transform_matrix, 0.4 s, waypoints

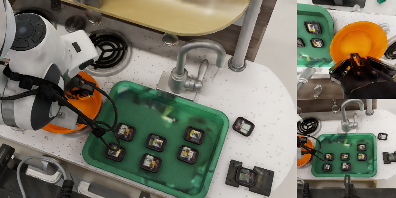R 563 140 38, 24 2 -97, -11 99 0, 19. Camera 153 -209 954, 44 18 -88, 38 -93 0
matrix: -0.965 -0.112 0.238 0.563 -0.109 0.994 0.024 0.140 -0.239 -0.002 -0.971 0.038; gripper: 0.019

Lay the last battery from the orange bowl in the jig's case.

matrix: -0.969 -0.110 0.221 0.555 -0.107 0.994 0.026 0.103 -0.222 0.002 -0.975 0.104; gripper: 0.009
